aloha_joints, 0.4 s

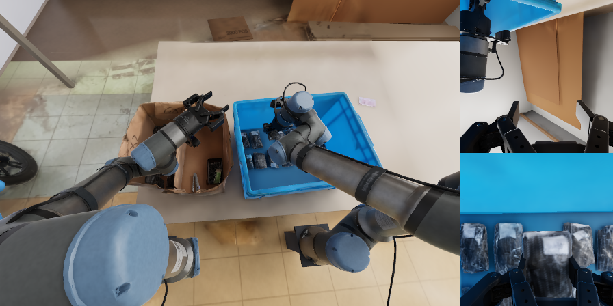R joints -59 -100 -118 -41 85 26, 535 -213 100, 21 1 -98, 6 -100 0, 51. L joints -84 -100 -132 52 35 -181, 506 54 376, 67 -75 0, 75 67 0, 75. Camera 117 64 831, 39 -7 -92, -7 -100 4
[-1.465, -1.741, -2.303, 0.902, 0.613, -3.156, 0.85, -1.036, -1.746, -2.063, -0.709, 1.478, 0.460, 0.58]

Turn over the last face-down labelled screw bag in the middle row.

[-1.458, -1.748, -2.298, 0.903, 0.613, -3.156, 0.84, -1.043, -1.886, -2.116, -0.517, 1.480, 0.449, 0.12]
